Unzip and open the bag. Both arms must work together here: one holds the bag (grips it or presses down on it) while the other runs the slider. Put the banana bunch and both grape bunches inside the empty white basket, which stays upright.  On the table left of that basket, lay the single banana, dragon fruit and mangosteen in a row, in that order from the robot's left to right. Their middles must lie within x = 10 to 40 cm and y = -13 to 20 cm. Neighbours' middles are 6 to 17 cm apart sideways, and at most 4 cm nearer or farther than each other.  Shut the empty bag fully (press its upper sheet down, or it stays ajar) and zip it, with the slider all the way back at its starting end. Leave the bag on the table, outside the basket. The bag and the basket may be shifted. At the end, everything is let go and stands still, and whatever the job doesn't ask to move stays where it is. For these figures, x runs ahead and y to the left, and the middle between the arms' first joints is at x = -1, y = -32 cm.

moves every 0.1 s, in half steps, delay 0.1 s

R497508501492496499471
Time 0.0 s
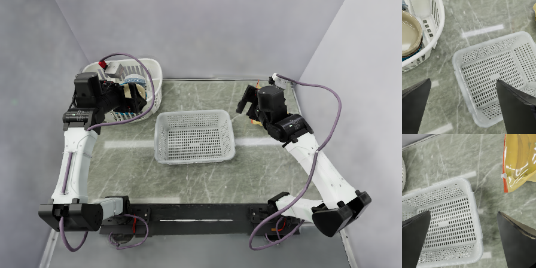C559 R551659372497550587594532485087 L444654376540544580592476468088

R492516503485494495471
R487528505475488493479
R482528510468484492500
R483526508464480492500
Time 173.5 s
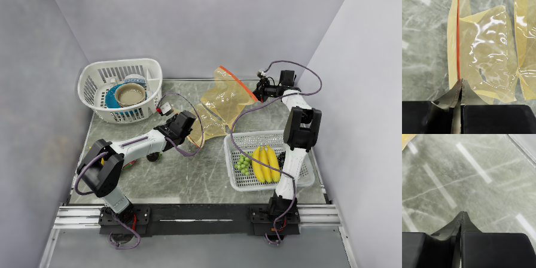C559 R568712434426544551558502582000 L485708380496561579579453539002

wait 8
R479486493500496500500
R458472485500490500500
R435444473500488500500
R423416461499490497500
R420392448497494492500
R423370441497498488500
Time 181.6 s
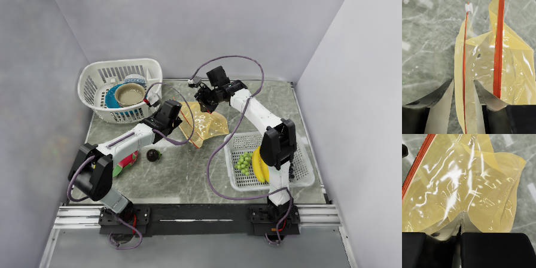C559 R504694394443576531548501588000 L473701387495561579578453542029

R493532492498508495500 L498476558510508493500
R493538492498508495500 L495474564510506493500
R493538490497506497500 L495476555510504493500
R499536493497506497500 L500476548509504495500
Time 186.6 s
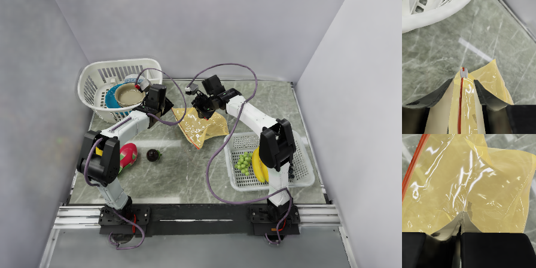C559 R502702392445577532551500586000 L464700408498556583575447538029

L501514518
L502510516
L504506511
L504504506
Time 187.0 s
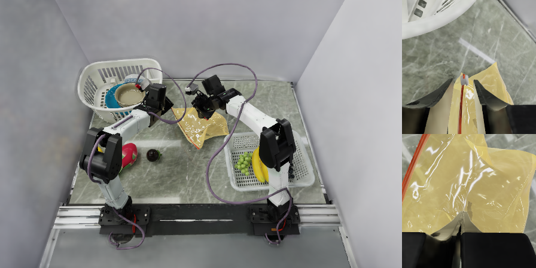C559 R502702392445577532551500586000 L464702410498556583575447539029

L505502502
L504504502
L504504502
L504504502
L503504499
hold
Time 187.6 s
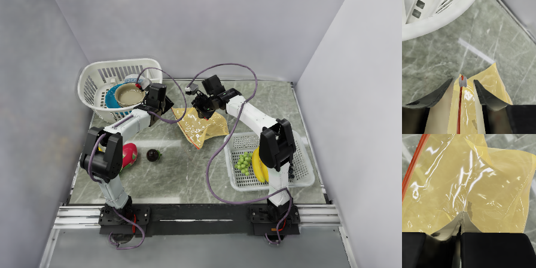C559 R502702392445577532551500586000 L464702411498556583575446538029

hold
hold
R500508500 L501502498498500499472
R500514500 L501502498498500499472
R500520500 L501502498498500499482
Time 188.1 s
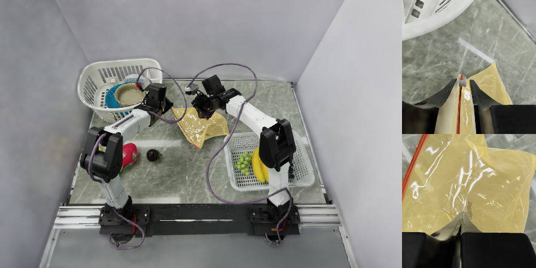C559 R502702392445577532551500586000 L464702411499556583575446538000

R503522499
R503520499
R502520496
R503520497
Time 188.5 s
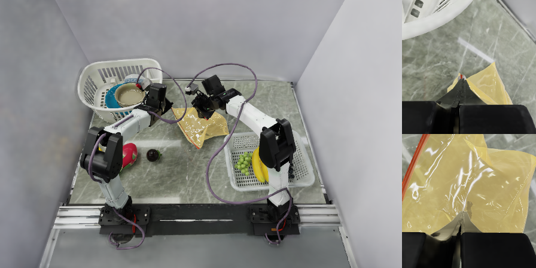C559 R502702393445577533551500586000 L465702411499556583575446538000

R502522496
R502522496
R502520495
R502520495
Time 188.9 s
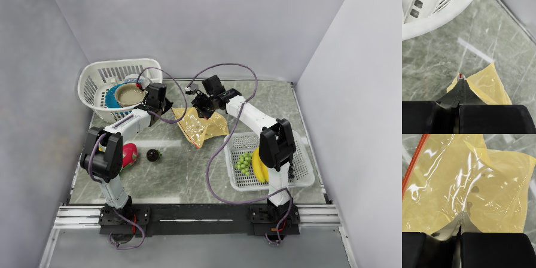C559 R502702393445576533551500586000 L465701411499556583575446537000

R503520493
R503520493
R503520493
R503520493
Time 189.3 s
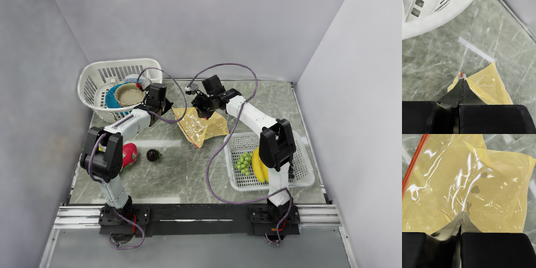C559 R502702393445576533551500586000 L464702410499557582576447538000

R503520493
R503520493
R503520493 L499500502500500500522
R503520493 L499500502500500500522
R503520493 L499500502500500500520
R503520493
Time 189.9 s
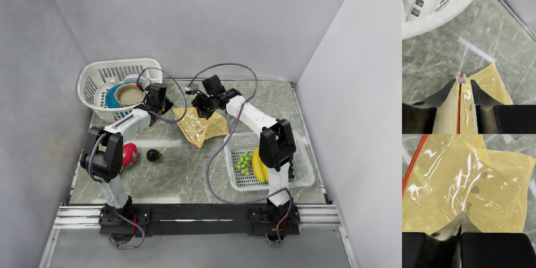C559 R502702393445576533551500586000 L465702410499557582576446538021

R503520493
R503520493
R503520493
R503520493 L501502503
R503520493 L501504507
R503520493 L501504507
R503520493 L500504504
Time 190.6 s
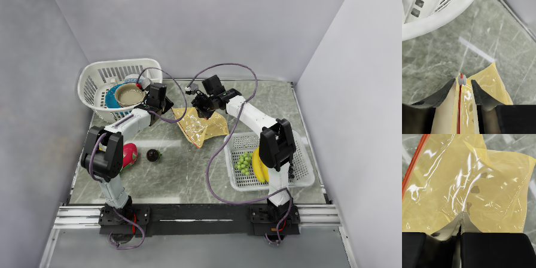C559 R502702393445576533551500586000 L465703411499557582575447538022

R503520493
R503520493
R503520493
R503522493
R503520493
R503520493
R503520493
R503522493
R503520493
R503522493
R503520493
R503522493 L502498501503498499478
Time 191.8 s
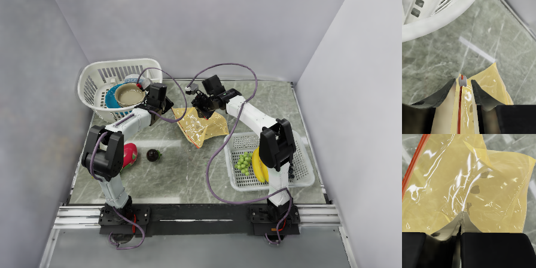C559 R502702393445576533551500586000 L464703411499557582575447538022

R503520493 L502498501503498499478
R503520493 L500498500503500499486
R503522493
R503522493 L499502497
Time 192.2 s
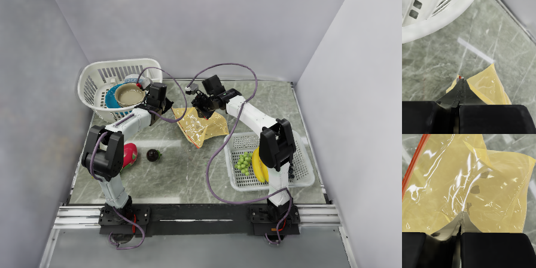C559 R502702393445576533551500586000 L465702412499556583575446537000

R503520493 L498506495
R503520493 L498506495
R503520493 L498506495
R503520493 L498506495
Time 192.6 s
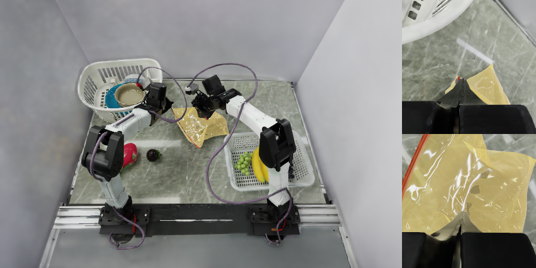C559 R502702393445576533551500586000 L465702412499556583575446537000

R503520493 L500502496
R503520493
R503522493
R504522491
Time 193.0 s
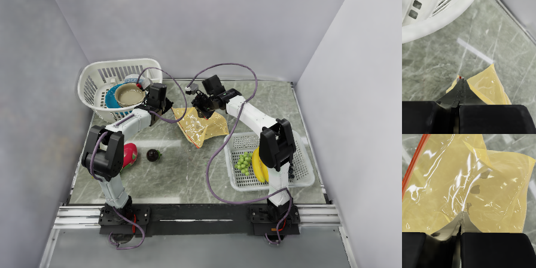C559 R502702393445576533551500586000 L465703412499556583575446537000

R504520491
R504522491495498498500
R504522491495498498500
R504522491495498498500
R504522491495498498500
R504522491495500498500
R504522491495500498500 L499500497497500501522
R506522492495500498500 L498500499497498501522
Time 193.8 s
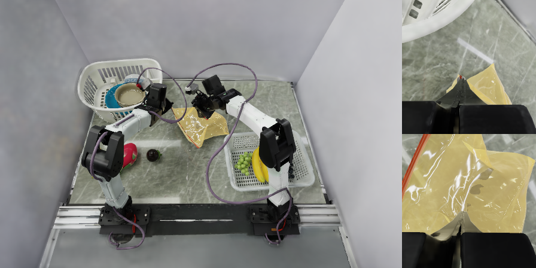C559 R502702393445576533551500586000 L465703412499556583575446537002

R504522491495498498500 L498500499497498501520
R504522491495498498500
R504522491495498498500 L500492504
R504522491495500498500 L499490506
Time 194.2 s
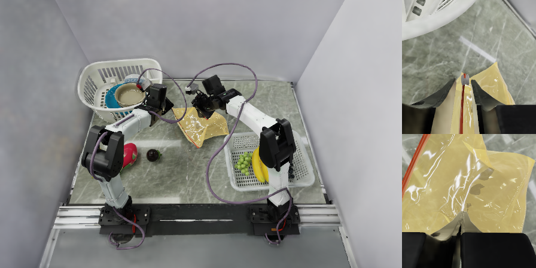C559 R502702393445576533551500586000 L464704411499558582576447539022

R504522491495500498500 L501490507
R504522491495500498500 L501492513
R504522491495498498500 L503494519
R504522491495498498500 L503494519
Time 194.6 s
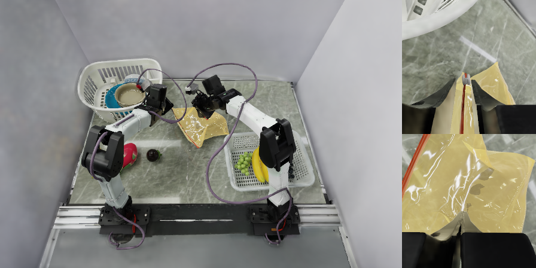C559 R502702393445576533551500586000 L464704411498558581575447539022

R504522491495498498500 L504498515
R504522491495500498500 L503504512
R504522491495500496500 L502508510
R504522491495500496500 L502508510
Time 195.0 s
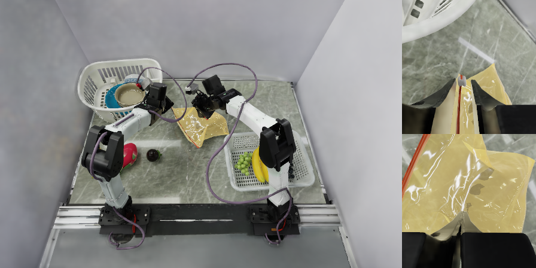C559 R502702393445576533551500586000 L464702412498557582575446538022

R504522491495498498500 L504508511
R504520491495498498500 L502508510
R504520491495498498500 L501508507
R504522491495498498500 L500506504
R504522491495500498500
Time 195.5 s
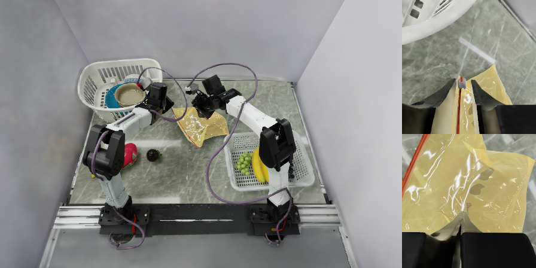C559 R502702393445576533551500586000 L465704412498558582575447539022

R504520491495500498500 L501496503
R504522491495500498500 L501496503
R504522491495498498500 L501496503
R504520491495498498500 L501496503
R504522491495498498500
R504522491495500498500
R504522491495500498500
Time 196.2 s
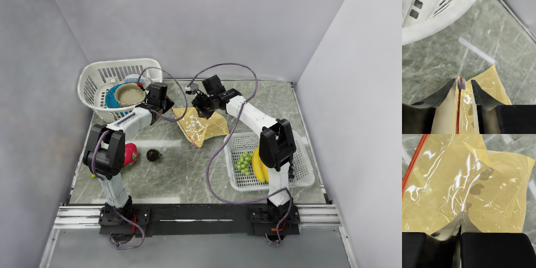C559 R502702393445576533551500586000 L465703413498557582575447539022

R504522491495500498500 L500500500502502501478
R504522491495498498500 L500500500500502500478
R504522491495498498500 L500502500500500500486
R504520491 L501502498500502500493
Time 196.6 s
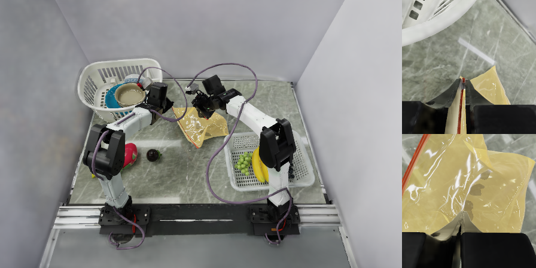C559 R502702394445576534551499586000 L465703413498557582575446539008

R504520491495498498500 L501502498500502500493
R502520490 L501502498500502500493
R502520490
R502520490
R502520490
R504520491
R504520491
R502520490
R502520490
R502520490
R502520490
R502520490
R502520490
R502520490
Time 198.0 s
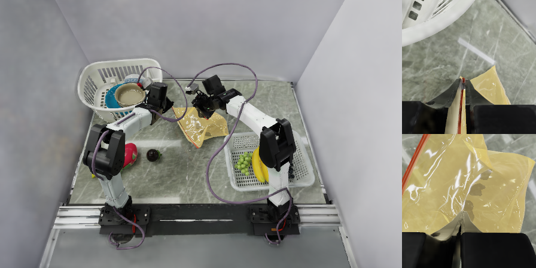C559 R502702394445576534551499586000 L465703413499556583576446538008

R502520490
R502520490 L507502484
R502520490 L514502469
R502520490 L520502456
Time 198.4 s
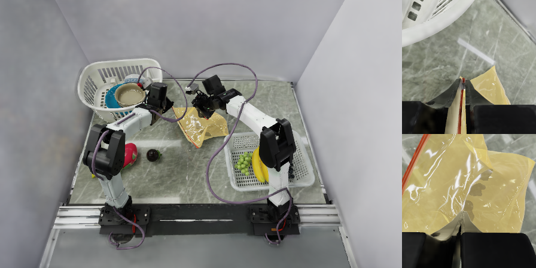C559 R502702394445576534551499586000 L465703413499555583575446537008

R504520491 L525502445
R504520491 L529502441
R504520491 L527502440
R504520491 L527502440
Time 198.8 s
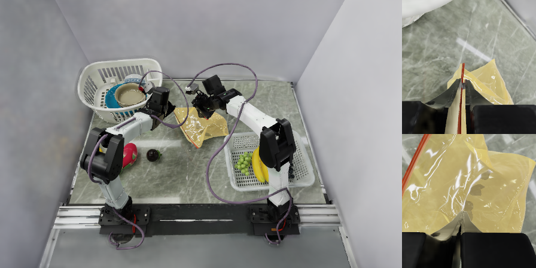C559 R502702394445576533551500586000 L468704408499555584576446536008

R504520491 L527502440
R504520491 L526502442
R504520491 L526502442
R502520490 L526502442
